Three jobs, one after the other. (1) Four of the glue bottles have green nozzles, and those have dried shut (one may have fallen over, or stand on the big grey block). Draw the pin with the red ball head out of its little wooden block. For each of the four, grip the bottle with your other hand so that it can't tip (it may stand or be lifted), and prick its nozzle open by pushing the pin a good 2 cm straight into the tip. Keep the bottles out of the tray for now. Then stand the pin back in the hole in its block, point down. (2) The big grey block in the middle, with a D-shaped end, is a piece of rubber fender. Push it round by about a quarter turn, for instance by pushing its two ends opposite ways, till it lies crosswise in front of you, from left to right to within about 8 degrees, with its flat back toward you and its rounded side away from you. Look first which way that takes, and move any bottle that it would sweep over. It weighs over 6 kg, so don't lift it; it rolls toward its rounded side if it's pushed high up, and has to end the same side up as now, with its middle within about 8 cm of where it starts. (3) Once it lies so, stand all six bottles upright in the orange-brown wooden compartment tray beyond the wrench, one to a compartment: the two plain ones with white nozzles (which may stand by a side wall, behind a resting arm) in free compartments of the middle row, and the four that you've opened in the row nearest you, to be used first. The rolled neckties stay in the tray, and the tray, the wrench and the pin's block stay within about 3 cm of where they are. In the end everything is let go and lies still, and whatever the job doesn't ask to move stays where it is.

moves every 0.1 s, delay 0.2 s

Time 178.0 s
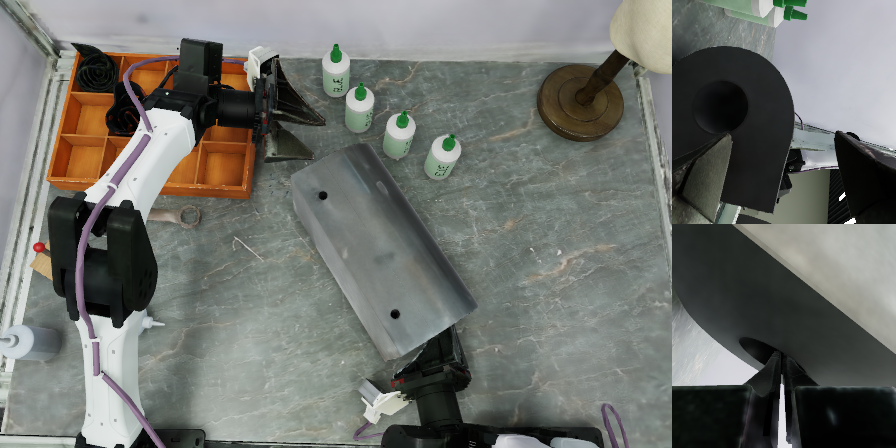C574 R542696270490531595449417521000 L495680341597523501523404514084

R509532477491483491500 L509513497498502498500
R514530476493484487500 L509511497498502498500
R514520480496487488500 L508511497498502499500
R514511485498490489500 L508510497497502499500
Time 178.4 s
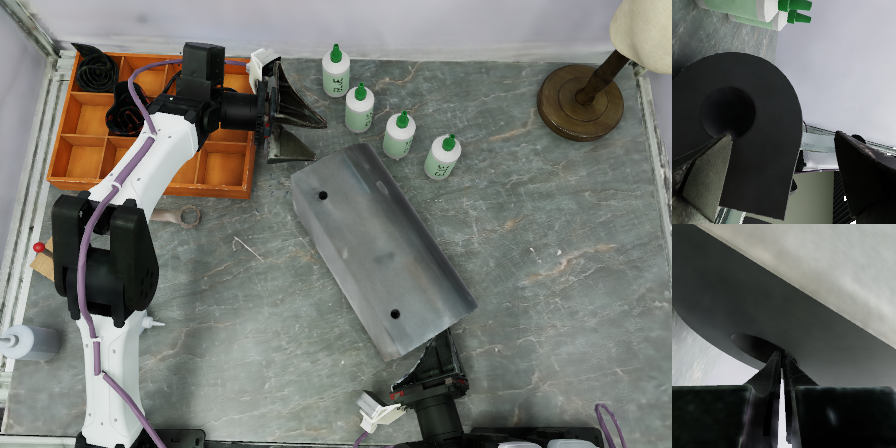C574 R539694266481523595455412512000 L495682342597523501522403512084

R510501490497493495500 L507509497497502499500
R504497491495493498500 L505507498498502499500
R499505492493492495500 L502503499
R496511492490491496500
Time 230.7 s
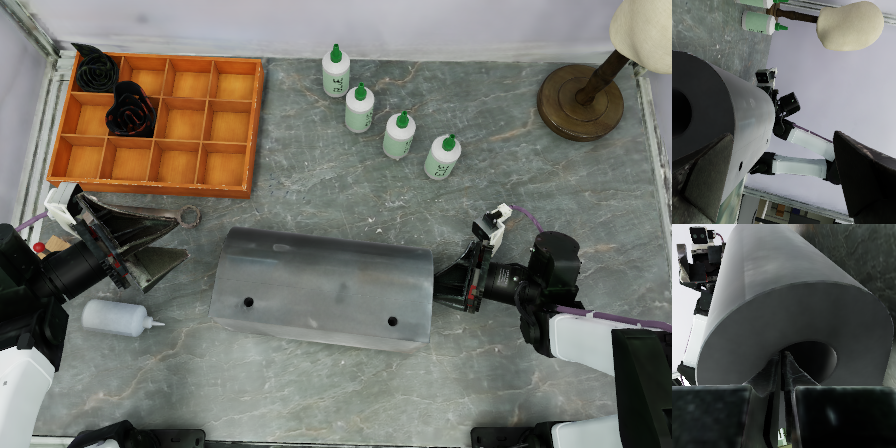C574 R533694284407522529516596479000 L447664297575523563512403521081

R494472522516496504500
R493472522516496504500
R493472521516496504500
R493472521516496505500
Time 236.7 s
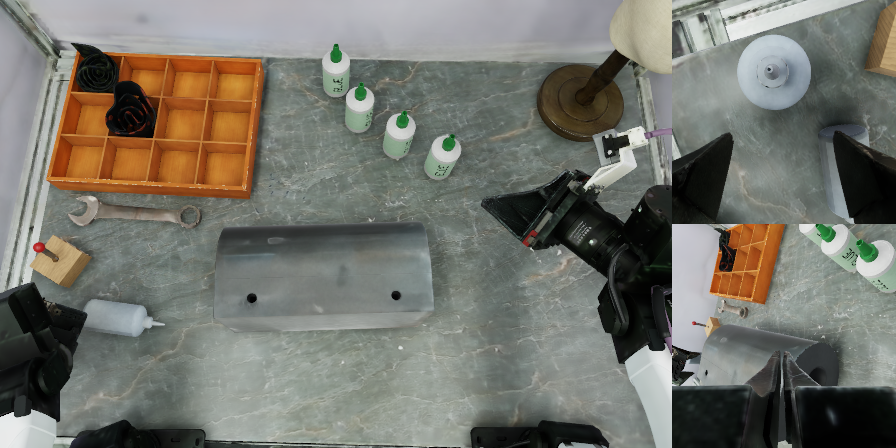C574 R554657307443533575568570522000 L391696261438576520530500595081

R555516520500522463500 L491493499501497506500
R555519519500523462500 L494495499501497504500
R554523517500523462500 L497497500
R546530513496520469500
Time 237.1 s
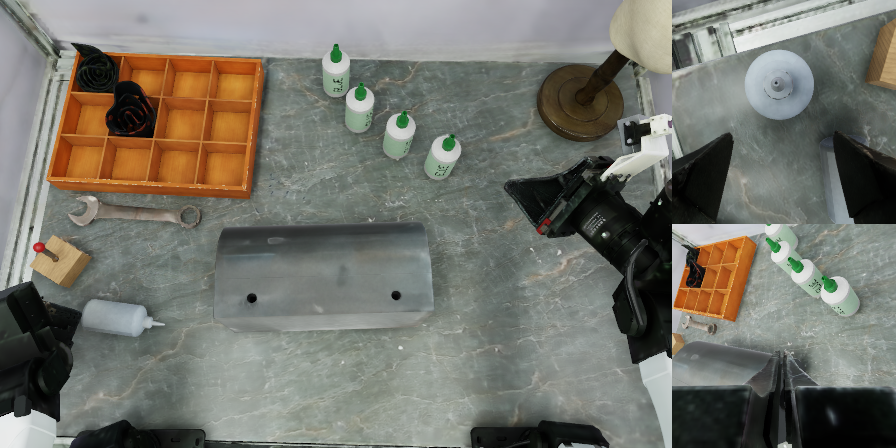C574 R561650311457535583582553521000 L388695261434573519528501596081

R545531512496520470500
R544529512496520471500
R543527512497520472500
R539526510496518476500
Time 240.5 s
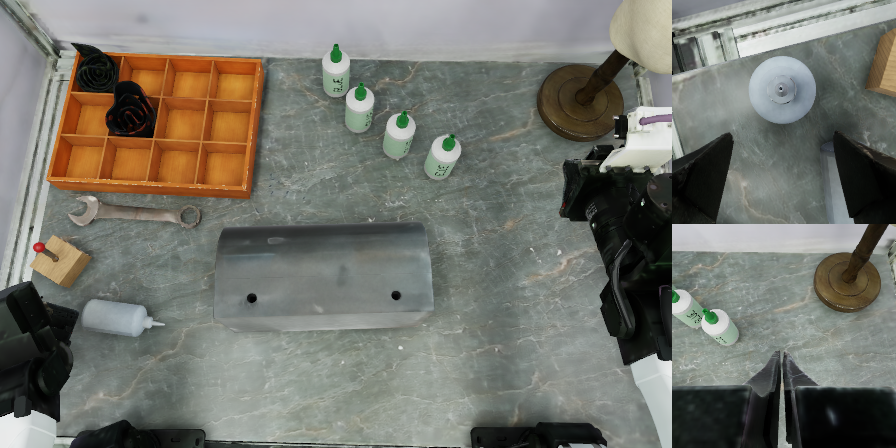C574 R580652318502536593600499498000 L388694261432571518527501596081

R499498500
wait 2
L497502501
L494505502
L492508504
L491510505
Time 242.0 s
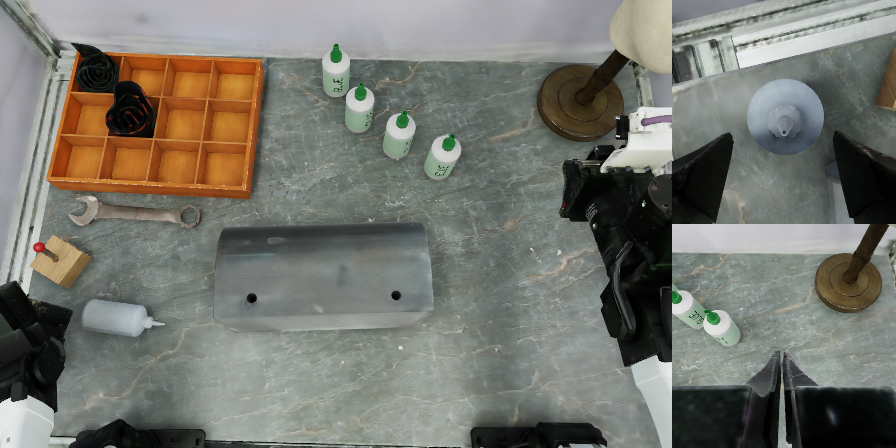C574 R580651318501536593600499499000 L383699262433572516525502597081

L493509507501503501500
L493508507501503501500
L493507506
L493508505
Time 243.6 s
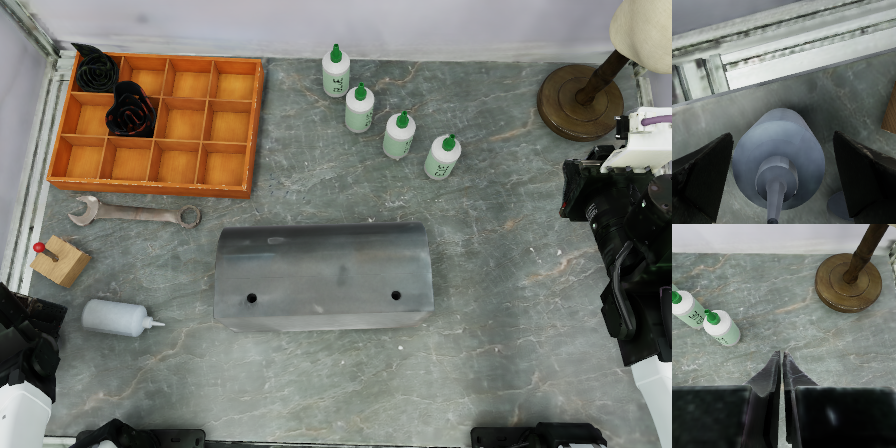C574 R580651318501536593600499499000 L378705264433572519528501596081

hold
hold
hold
L501501499500499500460
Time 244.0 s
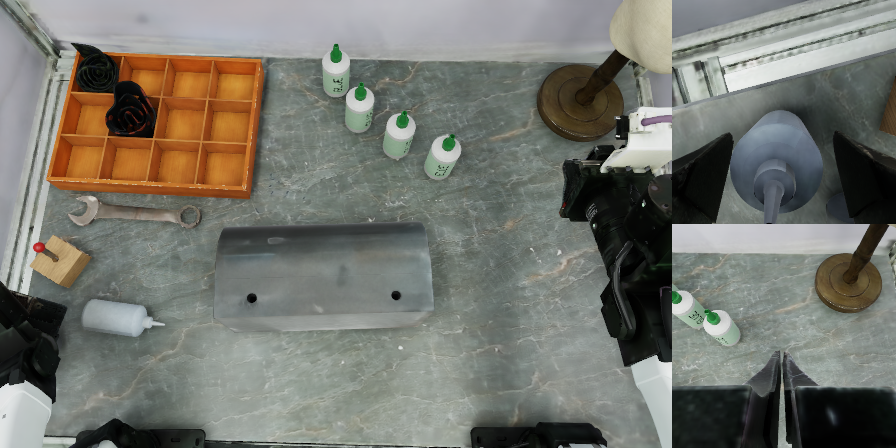C574 R580651318501536593600499499000 L377705265433572519528501596081

L501501499500499500460
L501500499500499500460
L500500499500499500460
L500500499500499500460
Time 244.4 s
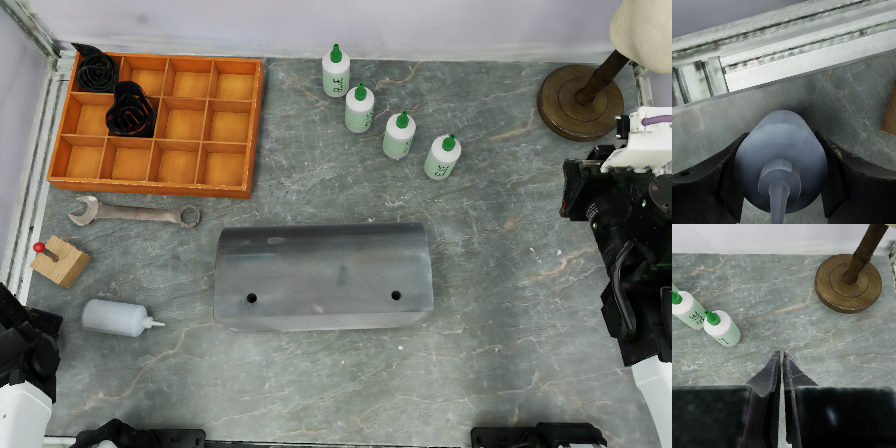C574 R580651318501536593600499499000 L377705265433572519528501596051

L500500499500499500460
L497482505502499501490
L493464511505499503490
L497444517505500502490
L500425524506501503490
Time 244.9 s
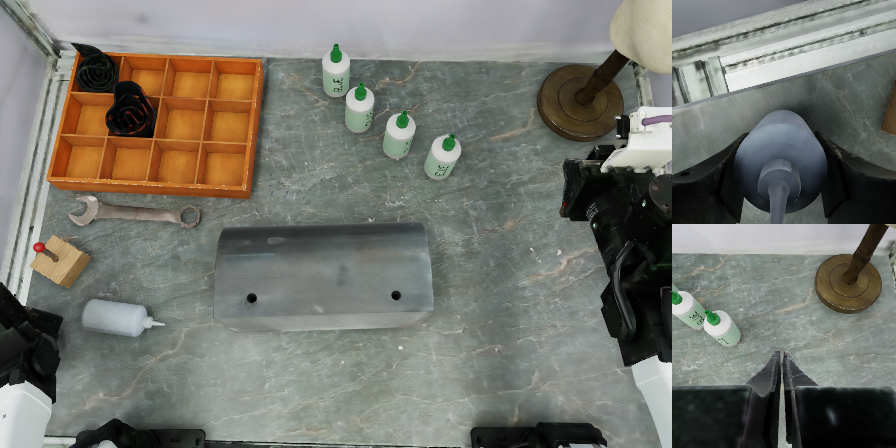C574 R580651318501536593600499499000 L378705264433573518528502596050

L510434531505503502490
L520453532501505500490
L526473529498505498490
L520485519496502498490
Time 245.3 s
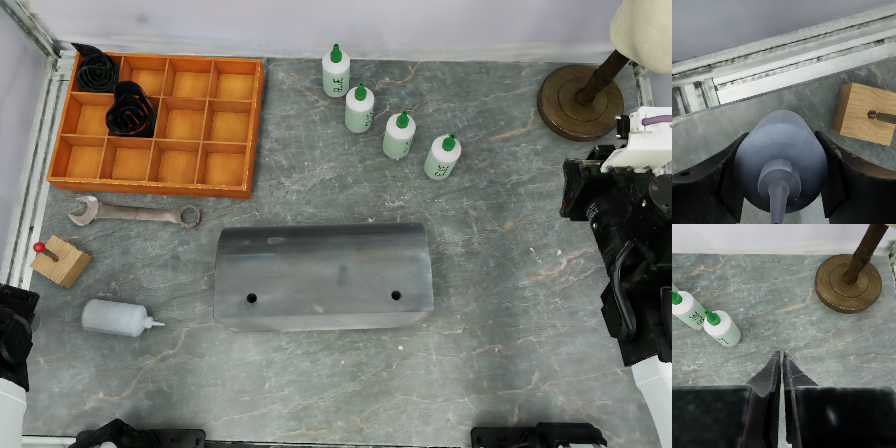C574 R580651318501536593600499499000 L379685275433569527532495595050

L519485521498501499490
L520484526500501501490
L524483534501502502490
L520484530502502502490
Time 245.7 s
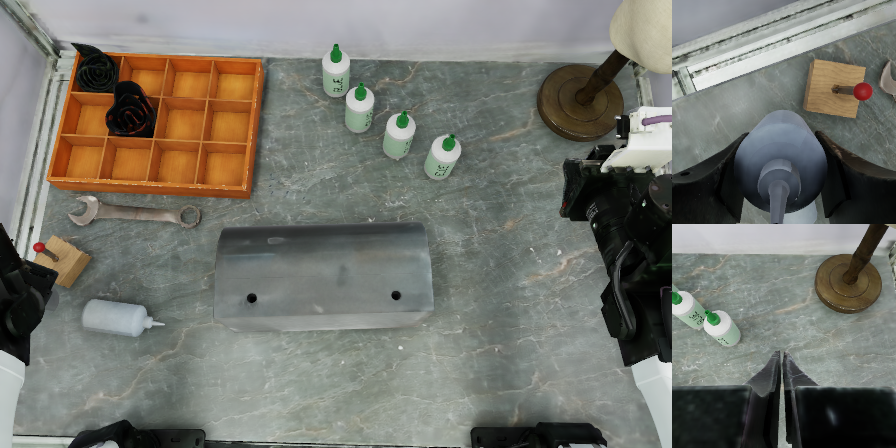C574 R580651318501536593600499499000 L386684281437573526537499593050

L519483529503501502490
L519482529503501503490
L524482535503503503490
L520484530503502503490
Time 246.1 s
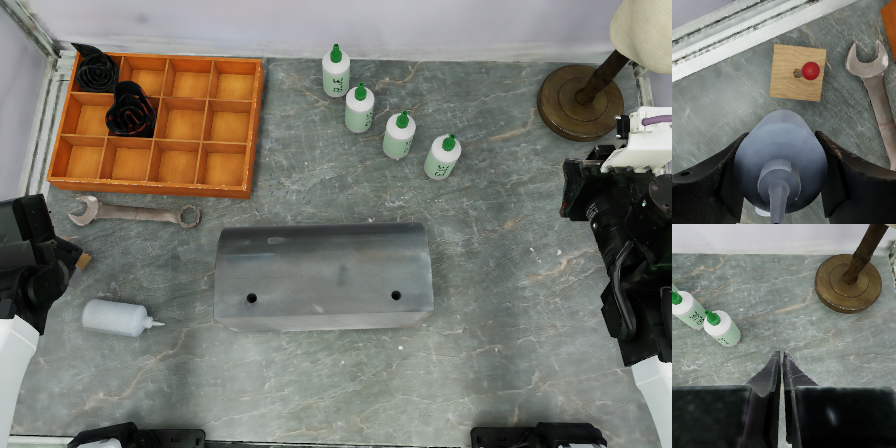C574 R580651318501536593600499499000 L393684290440574529542499591050

L519484530502502503490
L518483531502502503490
L523481537502503503490
L519483530503503503490
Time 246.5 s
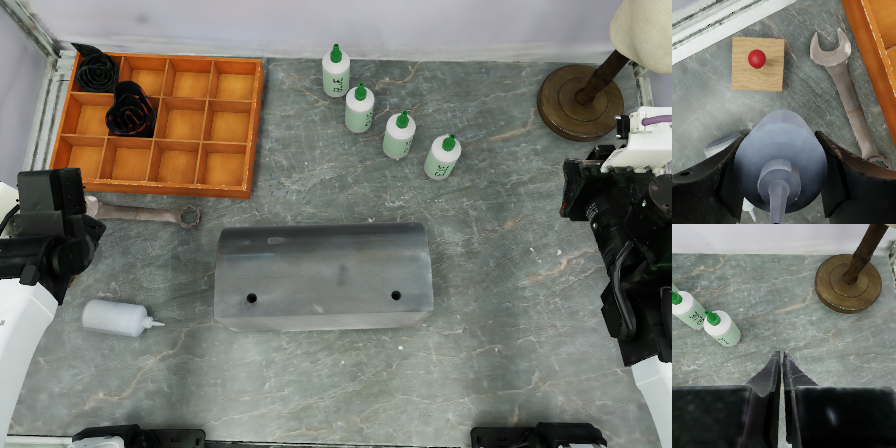C574 R580651318501536593600499499000 L401683299441574532547499588050

L518483530502503503490
L516483532502503503490
L519482540502505502490
L516484533503504502490
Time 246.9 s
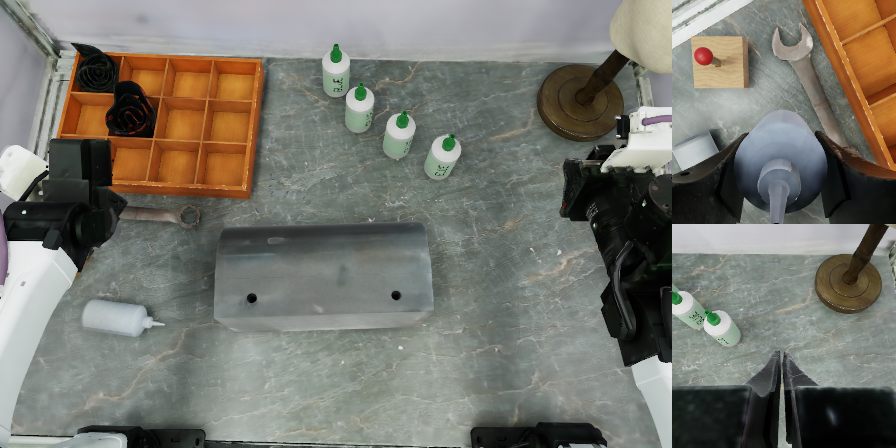C574 R580651318501536593600499499000 L407681309443575535551499586050

L514485533502505502490
L513484535501505501490
L515483545502507501490
L514485536501507501490
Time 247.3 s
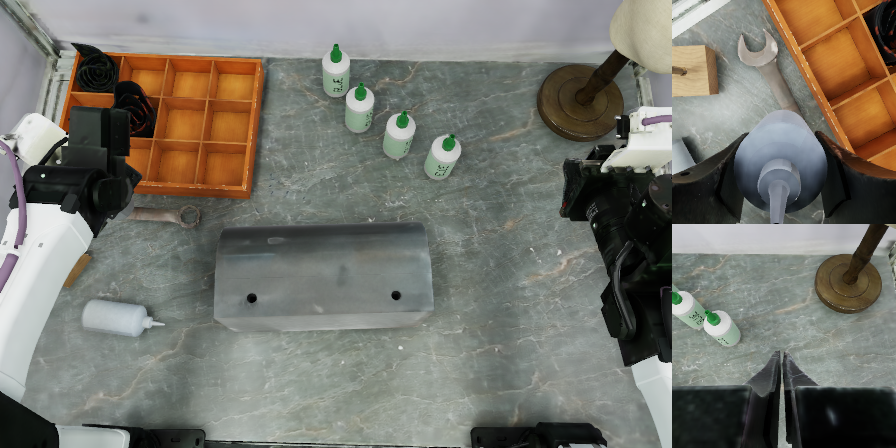C574 R580651318501536593600499499000 L412680319444574537554498584050

L516488534500508501490
L517487535500509501490
L519486544501510500490
L517488534501509500490
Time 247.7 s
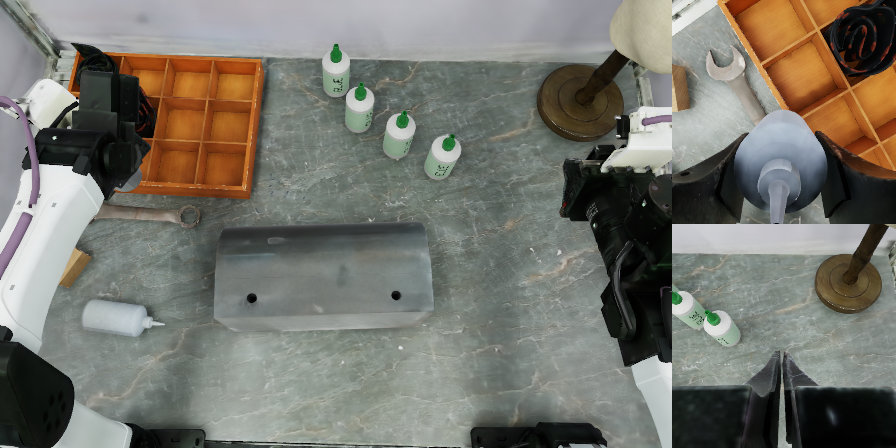C574 R580651318501536593600499499000 L414679331446574540557498582050

L518488533501509501490
L520487534501510502490
L523485543502511502490
L520487534502510502490
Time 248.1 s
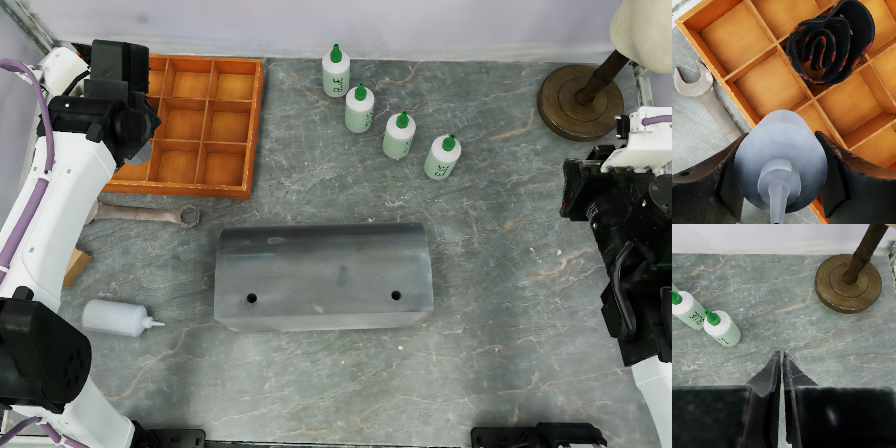C574 R580651318501536593600499499000 L418678342448574544562497578050

L521489532501509502490
L521489532501509503490
L524487539503510504490
L524497536503510504490
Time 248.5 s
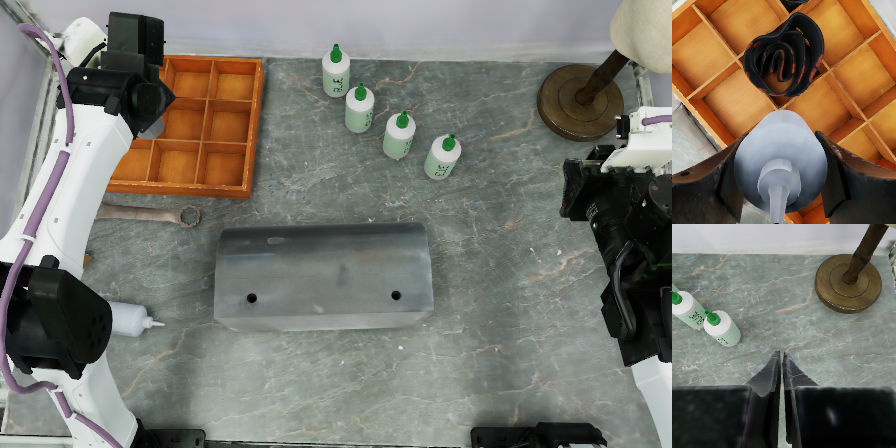C574 R580651318501536593600499499000 L423677355451572549568496574050

L523507528501509504490
L516511518501507503490
L511510514502505502490
L508507509504504502490
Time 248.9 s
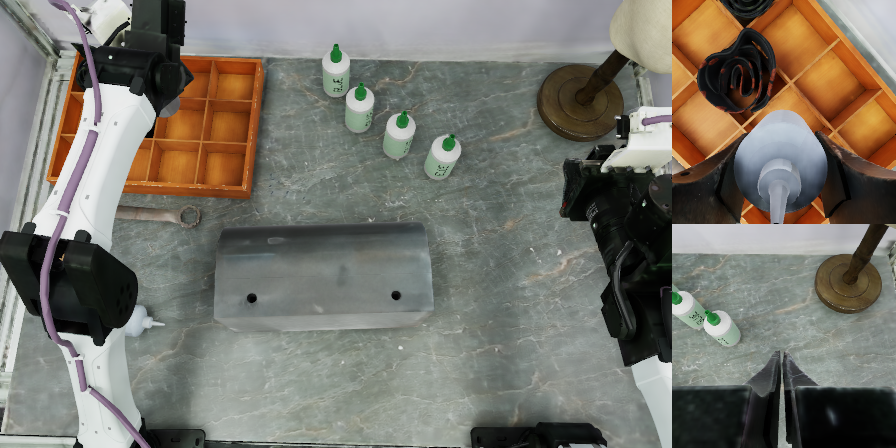C574 R580651318501536593600499499000 L428681364452571552572498569050

L508507508505503501490
L507510507504503501490
L508505508505503501490
L508501510507503500490
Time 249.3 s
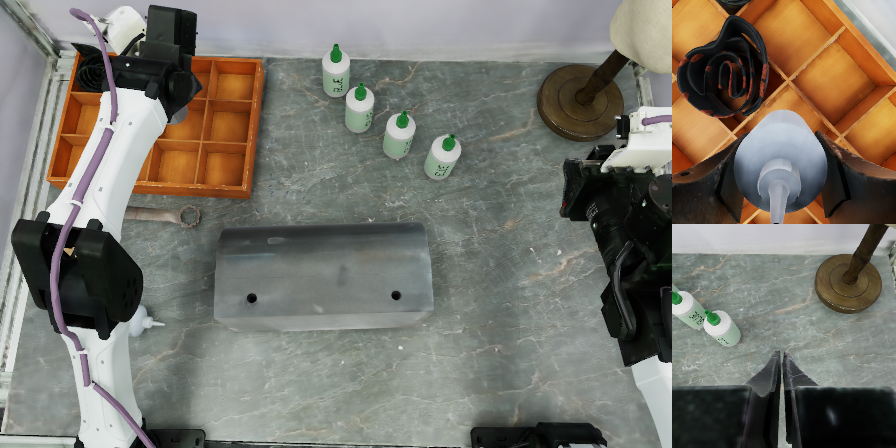C574 R580651318501536593600499499000 L428689364452572551573501568050

L508504509507502500490
L507505508506502500490
L508502509507502500490
L508495510507502500490
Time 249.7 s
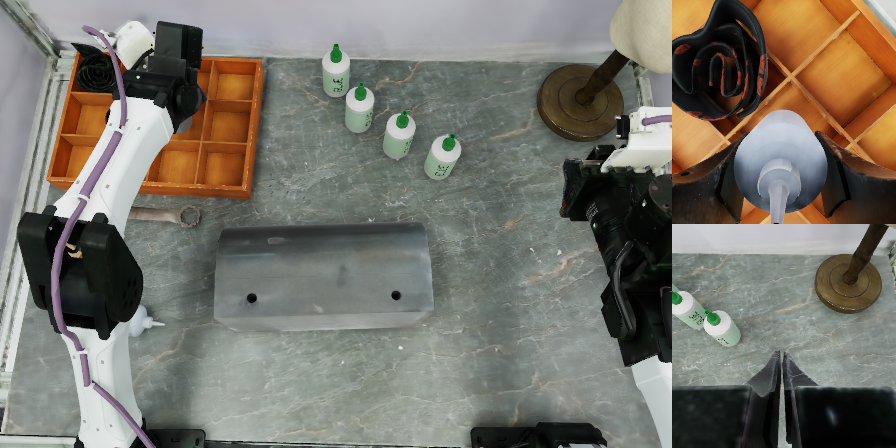C574 R580651318501536593600499499000 L428697364452572550573501568050

L507495508505502501490
L507494506504502501490
L507497504503502501490
L506500502502502501490
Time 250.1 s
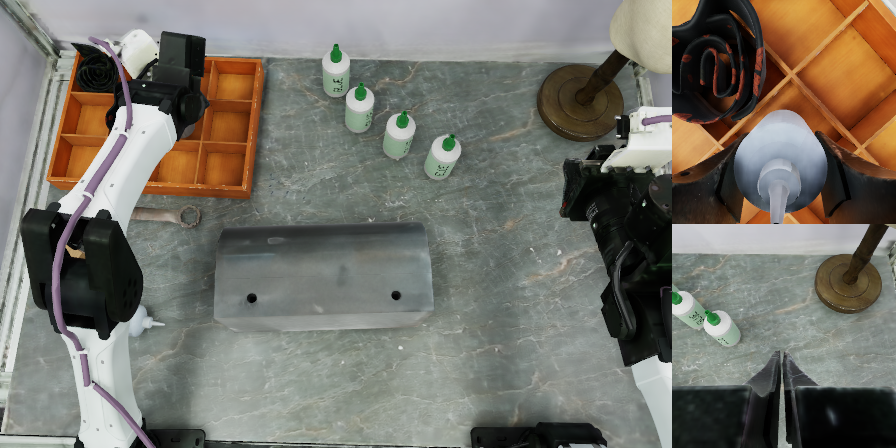C574 R580651318501536593600499499000 L428700364452572551573500568050

L506500501501502501490
L506499502501502501490
L506499502501502501490
L506500502501502502490
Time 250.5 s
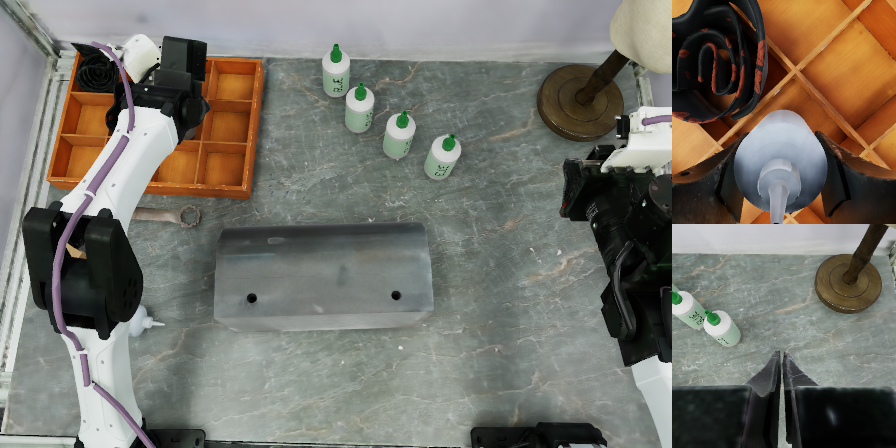C574 R580651318501536593600499499000 L428702363452572550573501568050

L506500502501503501490
L506498503502503501490
L506496504502502501490
L506496503
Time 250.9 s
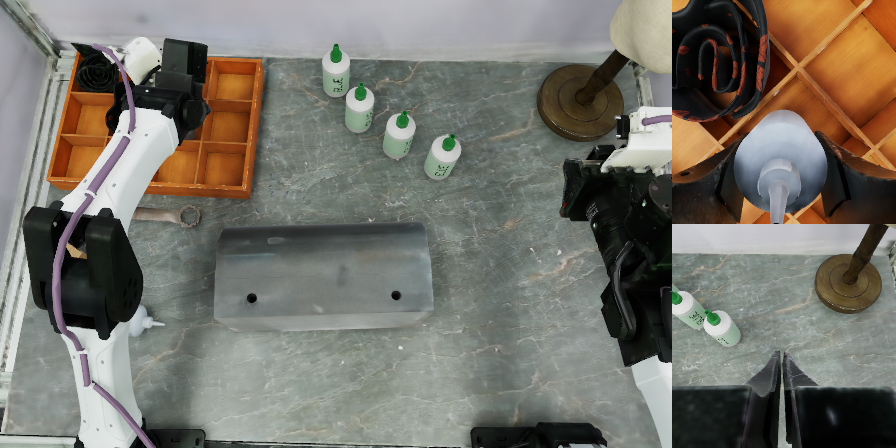C574 R580651318501536593600499499000 L428703363452572550573501568050

L506496501
L506496501
L506496501
L505496501
L503496501
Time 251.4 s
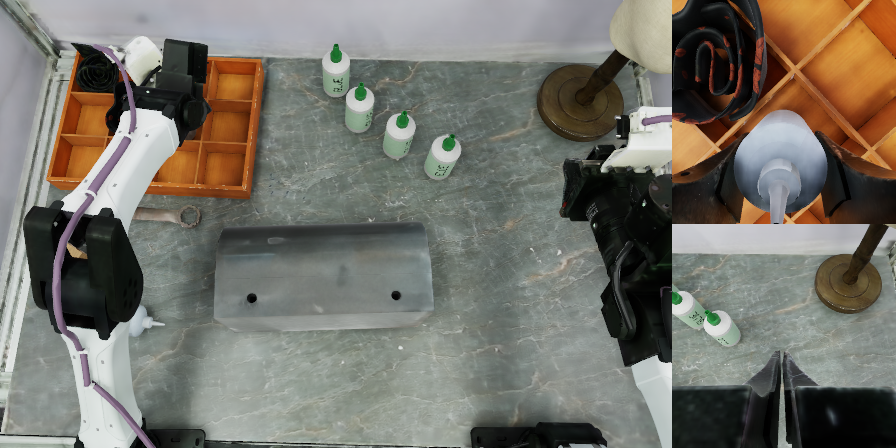C574 R580651318501536593600499499000 L429704363453572551574501567050

L500496502
L498496502
L498496502
L498496502
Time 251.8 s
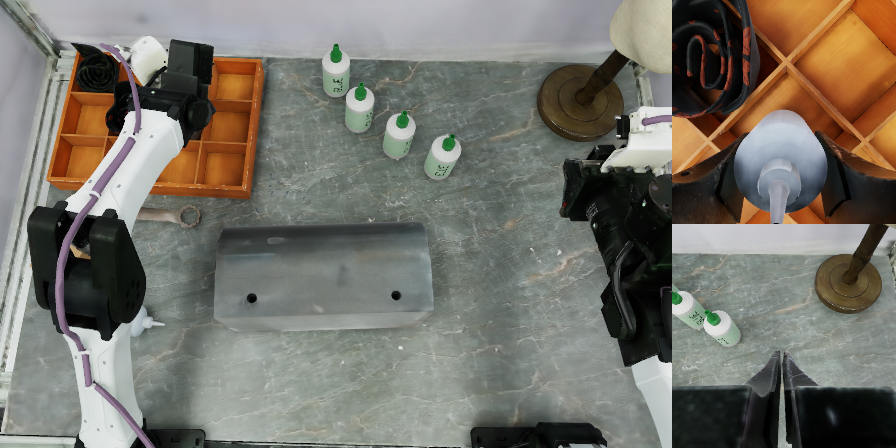C574 R580651318501536593600499499000 L430703363453572552575502566050

L498496502
L498497502
L498497502
L498497502
L498497502
L498497501
L498498501
L498499500
L498499500
hold
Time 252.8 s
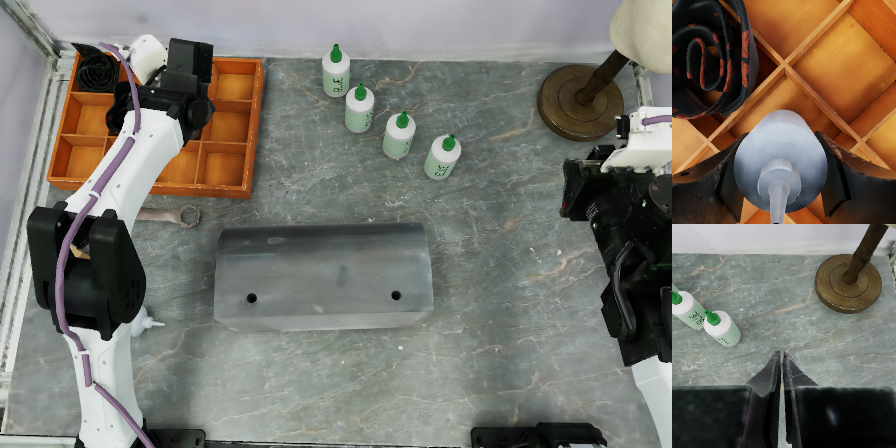C574 R580651318501536593600499499000 L430703364453571552575501566050

hold
hold
L499500499500500500514
L500500499500500500511
L500500499500500500511
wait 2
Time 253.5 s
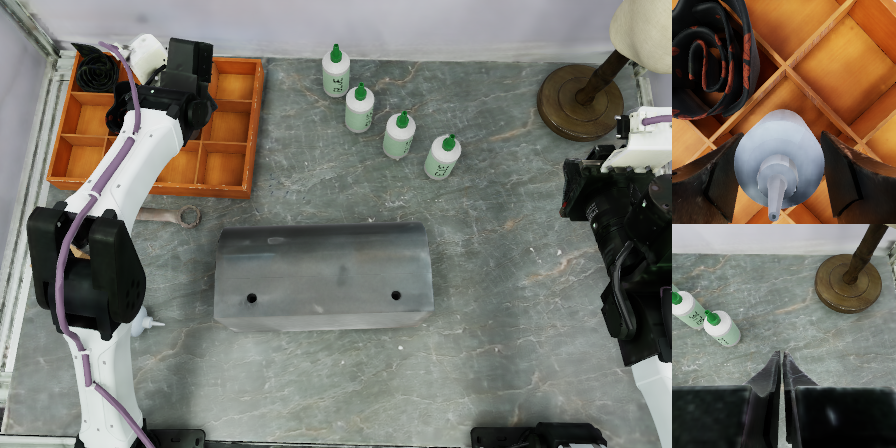C574 R580651318501536593600499499000 L430703364452571552575501567061

hold
L507491493
L512482486
L518470479
L524458472
L524456465498506502508
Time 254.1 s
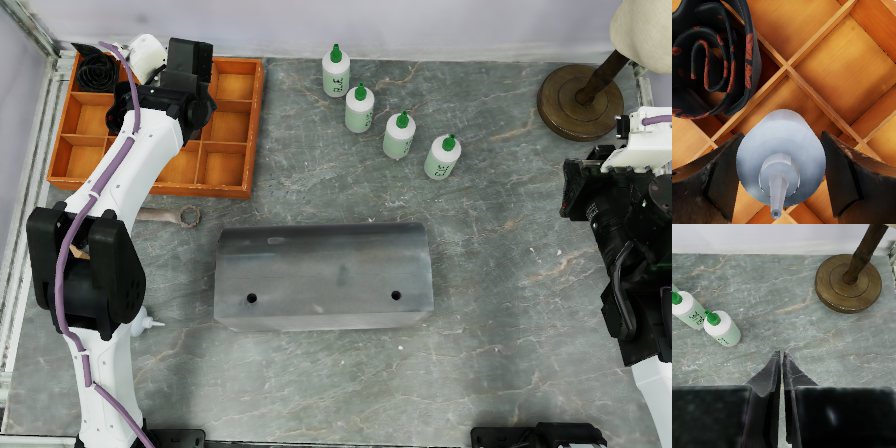C574 R580651318501536593600499499000 L430702363452571552575502567061

L519462459495511505508
L508479457491517508506
L500492460489521511500
L496503465488524512500
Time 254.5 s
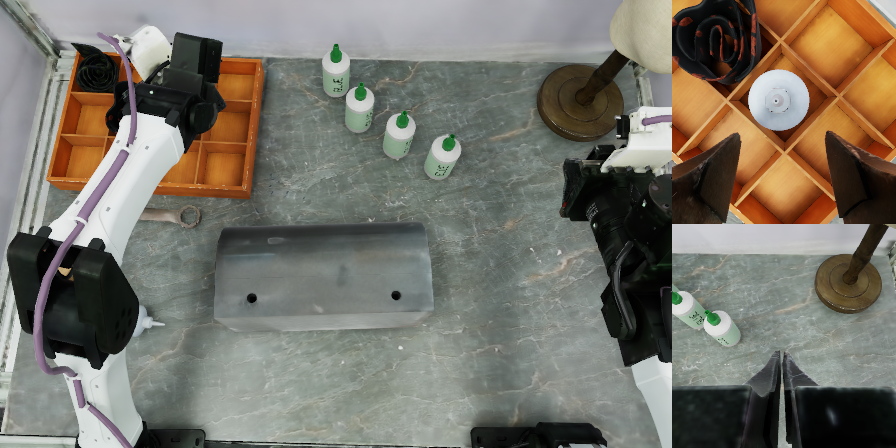C574 R580651318501536593600499499000 L436687354455570556579503561069

L498506471489526511500
L500505475491528510500
L500502476492529509500
L498499475493529509500
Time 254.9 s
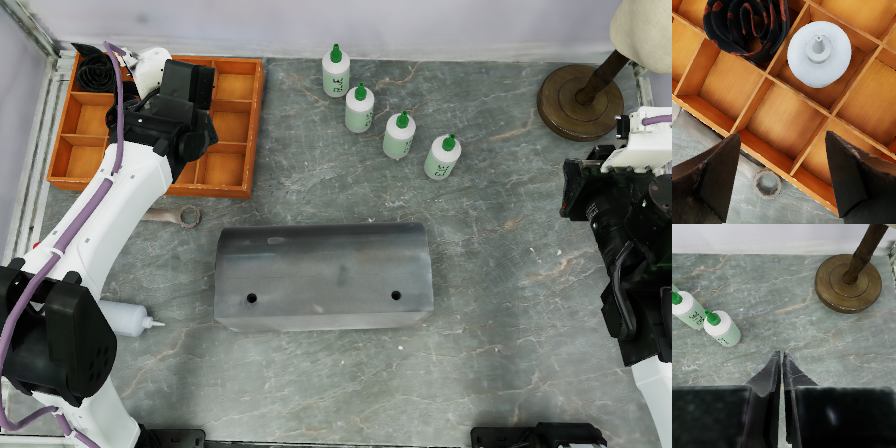C574 R580651318501536593600499499000 L433688344456571555587520545069

L496498473493529509500
L494498470493529508500
L493499466493529508500
L491500463493528508500
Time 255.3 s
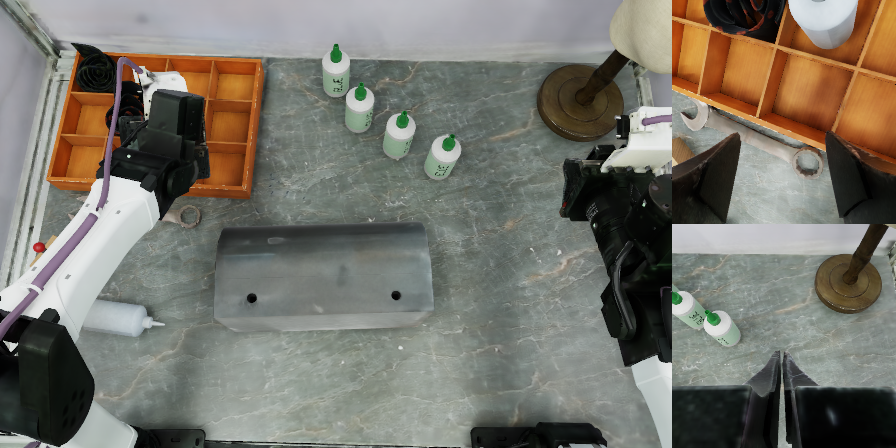C574 R580651318501536593600499499000 L431688333464572559593533516069

L490500461493528508500
L496501472494522505500
L496501471494521505500
L495502469494521505500
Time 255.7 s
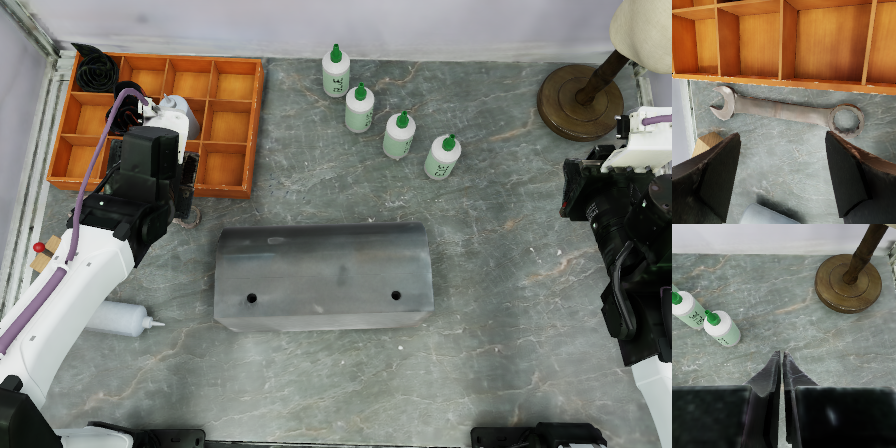C574 R580651318501536593600499499000 L425687320471574561590542492069

L494507465493520505500
L493504462493520504500
L493503461492521504500
L493506457491521505500
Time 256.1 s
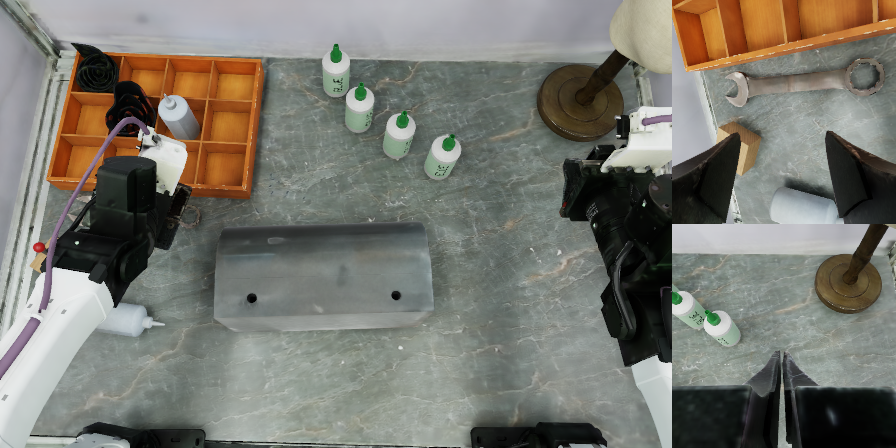C574 R580651318501536593600499499000 L422684311476574563585548477069

L492509452489521505500
L493510451488522506500
L495512454488521505500
L496515452486523506500
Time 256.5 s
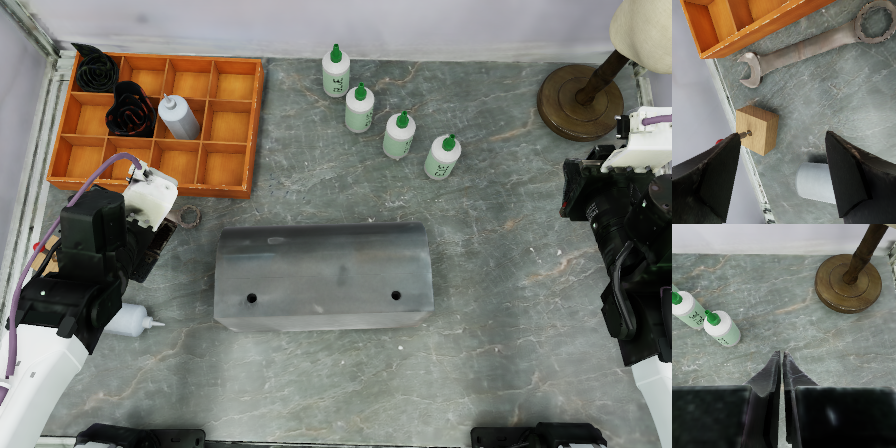C574 R580651318501536593600499499000 L417682301479574564578552465069

L496517451485525507500
L499519459486521505500
L500520459485523506500
L502521459484525506500
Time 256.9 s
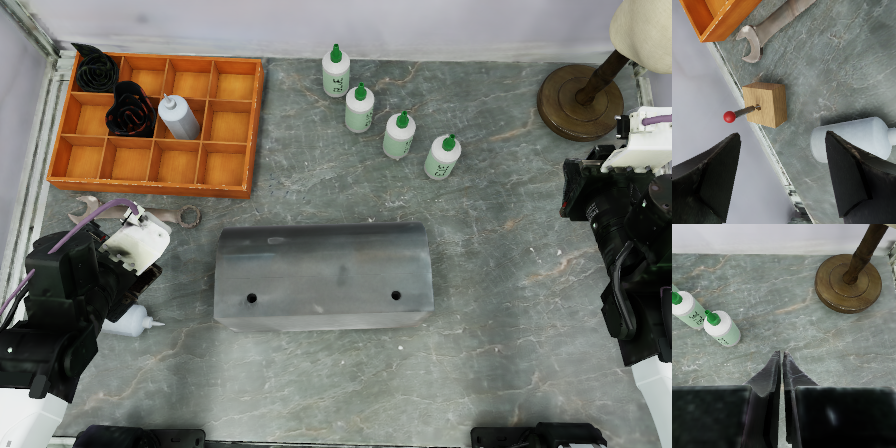C574 R580651318501536593600499499000 L412680287483576563564557449069

L503525458482527508500
L504526459482528508500
L509529465482529509500
L511532470481530509500
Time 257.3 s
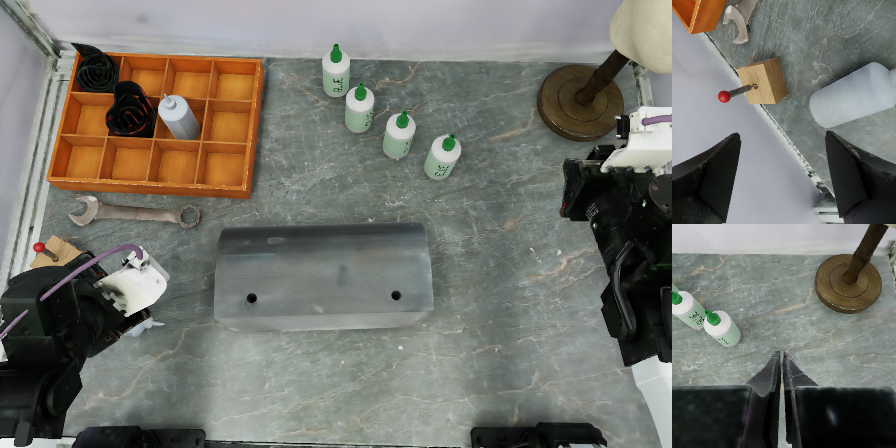C574 R580651318501536593600499499000 L410681278486579560550558436069

L513534476481529509500
L515534481482528509500
L516534485483526508500
L516531487485524508500
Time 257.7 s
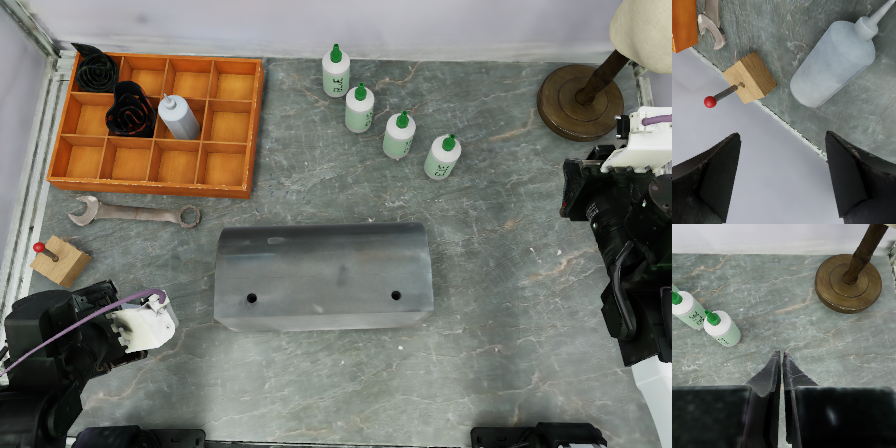C574 R580651318501536593600499499000 L410685272488584553526554420069

L513527489486521507500
L509522490489514504500
L508521490489512504500
L509521489490512503500
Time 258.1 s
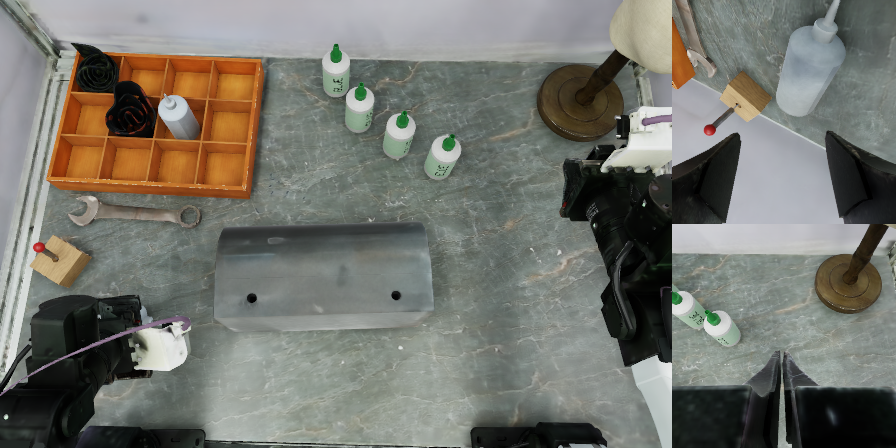C574 R580651318501536593600499499000 L413690270490587548504548412069

L510523489489513504500
L510524488488513504500
L509522489489511503500
L507519490490508502500
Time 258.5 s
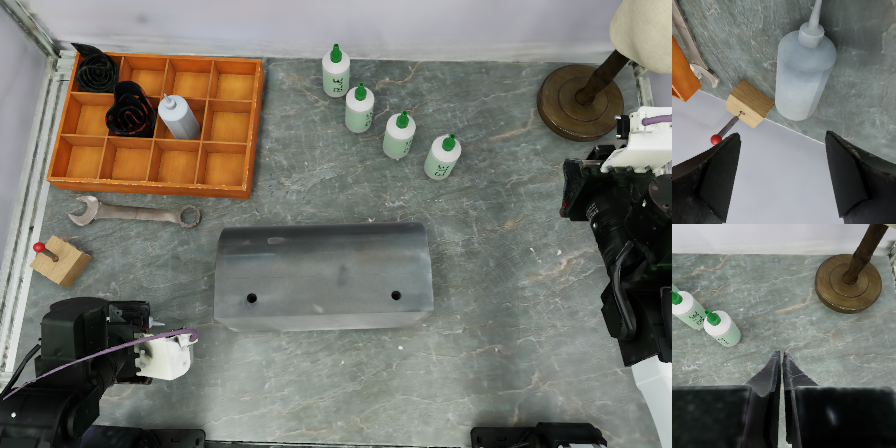C574 R580651318501536593600499499000 L414692270490588546493545411069

L506517490492506500500
L506516490492504499500
L506516490493503498500
L506516490492503498500
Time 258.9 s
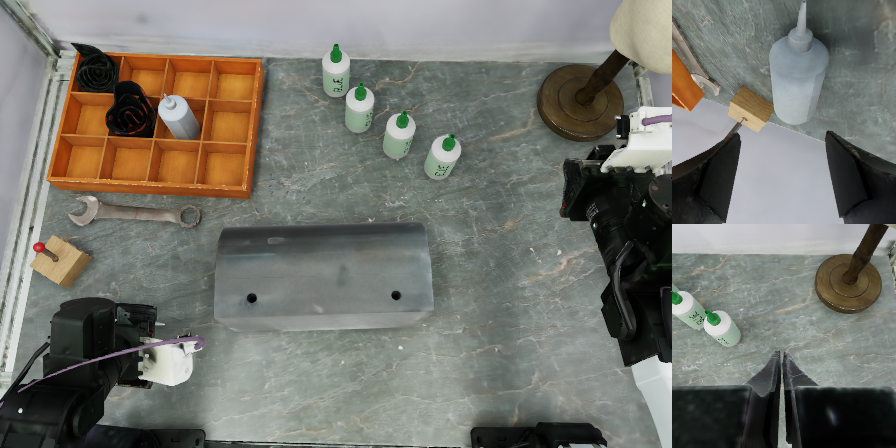C574 R580651318501536593600499499000 L414693269489589544487542410069

L505513491493503498500
L505509494495502499500
L504505496497502498500
L503502498
